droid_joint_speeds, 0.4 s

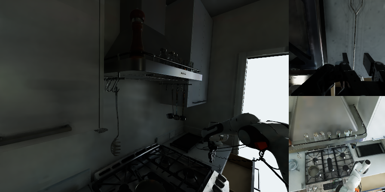R joints -10 22 -20 -104 10 124 129, 567 -295 58, -1 1 -100, 28 -96 -1, 32. Camera -15 687 691, 89 -46 -8, -45 -89 3

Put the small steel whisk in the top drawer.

[-0.01, 0.11, 0.01, -0.04, 0.05, 0.16, -0.02, 0.63]
